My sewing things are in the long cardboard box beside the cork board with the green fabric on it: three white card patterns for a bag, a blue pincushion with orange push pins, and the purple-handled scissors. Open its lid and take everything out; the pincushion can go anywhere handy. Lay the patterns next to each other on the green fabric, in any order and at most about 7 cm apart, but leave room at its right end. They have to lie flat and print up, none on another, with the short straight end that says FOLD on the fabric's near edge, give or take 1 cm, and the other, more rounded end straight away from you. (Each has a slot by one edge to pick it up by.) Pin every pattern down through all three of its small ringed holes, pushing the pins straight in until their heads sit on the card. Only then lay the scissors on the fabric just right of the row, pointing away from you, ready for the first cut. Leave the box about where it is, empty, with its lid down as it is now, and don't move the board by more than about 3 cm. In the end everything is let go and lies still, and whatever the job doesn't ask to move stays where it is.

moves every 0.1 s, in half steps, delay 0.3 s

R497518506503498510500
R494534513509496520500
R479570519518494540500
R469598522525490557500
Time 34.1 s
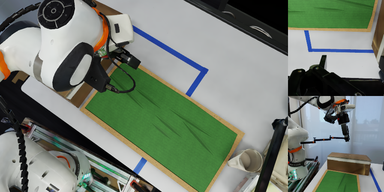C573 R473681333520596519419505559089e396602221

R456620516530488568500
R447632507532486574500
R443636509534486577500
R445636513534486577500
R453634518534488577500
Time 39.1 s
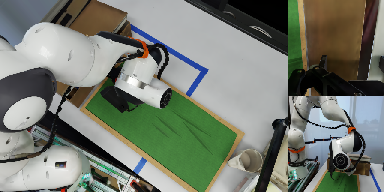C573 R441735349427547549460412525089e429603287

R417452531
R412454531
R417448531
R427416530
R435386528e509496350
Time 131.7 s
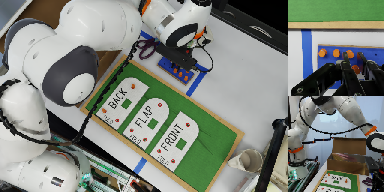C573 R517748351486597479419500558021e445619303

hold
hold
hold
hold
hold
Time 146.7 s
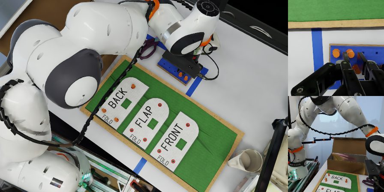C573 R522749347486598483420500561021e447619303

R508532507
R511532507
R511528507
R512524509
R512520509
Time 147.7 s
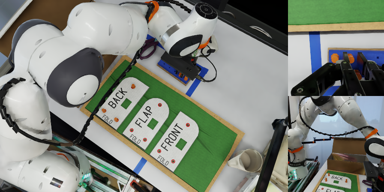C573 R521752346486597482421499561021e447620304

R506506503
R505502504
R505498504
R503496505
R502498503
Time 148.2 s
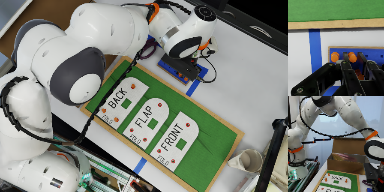C573 R522754346487598483421500561021e447622304

hold
hold
hold
hold
hold
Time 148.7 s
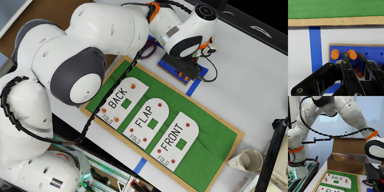C573 R523754347487598483420500561021e448622305

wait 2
R499496498500500500479
R499496498500500500479
R496482498500500500482
R493468495500500500489
R489446488500500500489
R485424481500500500489
R467420450
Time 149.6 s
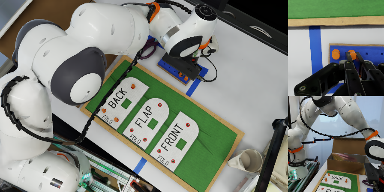C573 R523754347487598483420500561012e448622305

R445424419
R415446383
R393466360
R391484360
R393494368
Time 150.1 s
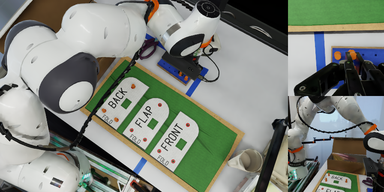C573 R521745343486598484420499560012e445615299

R412514401
R431532431504502495490
R452540460504500495490
R468544477502500495490
R479534487502500495490
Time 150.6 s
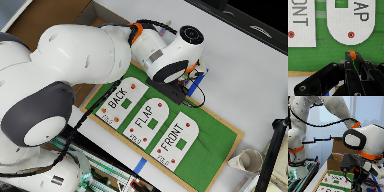C573 R508743322485597482420499560012e439604285

R485528494
R488520500
R491514500
R491510500
R494506501
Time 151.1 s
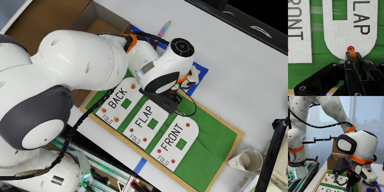C573 R502750316485597482421499561012e438603283

R494506501
R494506501
R493504499
R493502499
R496498498
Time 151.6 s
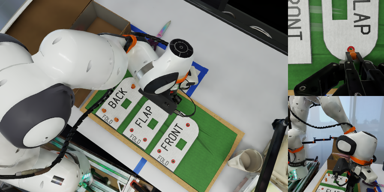C573 R502751316486597483421499561012e438604284

R499496498
R501494497
R500494500
R498494501
R498496501
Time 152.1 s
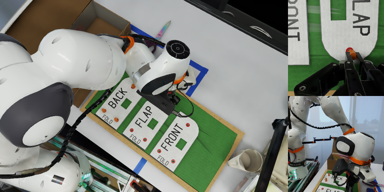C573 R501752316487598483420500560012e438604284

hold
hold
hold
hold
hold
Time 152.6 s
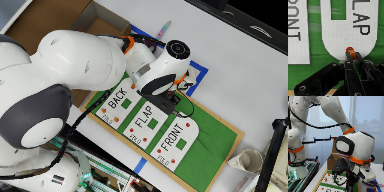C573 R502751317487598483421500561012e437603284

hold
R501502497
R501506497
R501510497
R502516499
R504520500
R504526500
R507530501
R507534501
R508538502
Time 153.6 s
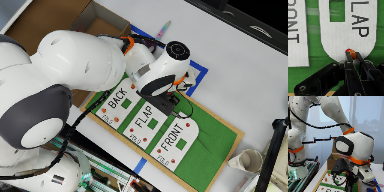C573 R501751316486598484421499561012e438603284

R508532502
R510526501
R511518503
R511516503
R511514503
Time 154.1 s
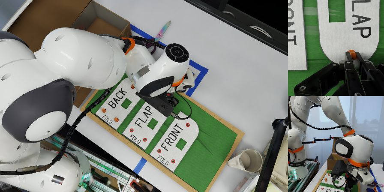C573 R500755316486598483421499562012e438605286

R511514503
R511514503
R511510503
R509508504
R509508504
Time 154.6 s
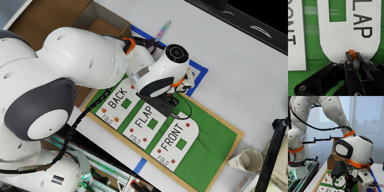C573 R500756316486598484421499561012e439605287

R505504502499498498514
R499500498499498498510
R495482496499500498510
R492464493
R503438505
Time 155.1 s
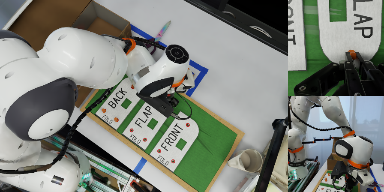C573 R500756316486598484421499561012e439605287

R514416517
R546416550
R574426578
R601450597
R614476608494502501500
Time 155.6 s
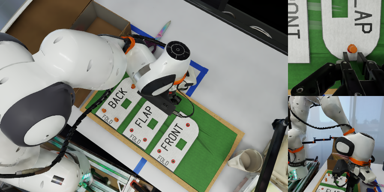C573 R503751318488598485420499560021e438604285

R608506597492500502500
R597528585490500503500
R571540561491500505500
R550542543491500505500
R531532526494498506500
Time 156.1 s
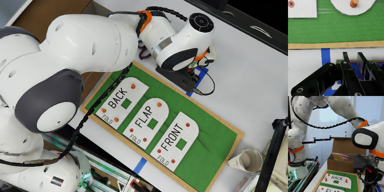C573 R518741334489599487421499561021e441608290

R516520516494498506500
R507506508496500505500
R500496504
R498492504
R497490502
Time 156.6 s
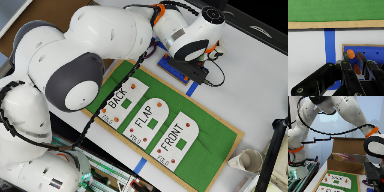C573 R528749342489598485420501560021e448619301

R496490500
R498492501
R498496501
hold
hold
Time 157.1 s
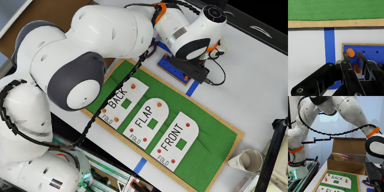C573 R528749343488598484420500560021e448620302

hold
hold
hold
hold
hold
